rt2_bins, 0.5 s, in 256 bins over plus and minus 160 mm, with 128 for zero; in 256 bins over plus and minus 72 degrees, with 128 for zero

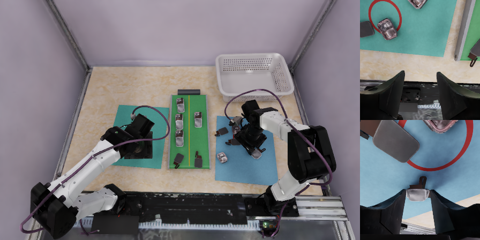R 243 -267 20, 2 1 -100, 68 -74 1, 45. L 175 206 122, 37 0 -93, 1 -100 1, 55. Camera -157 25 954, 51 3 -86, 1 -100 -3

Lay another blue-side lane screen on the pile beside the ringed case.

0 127 128 127 128 128 128 152 128 128 128 128 128 128 95
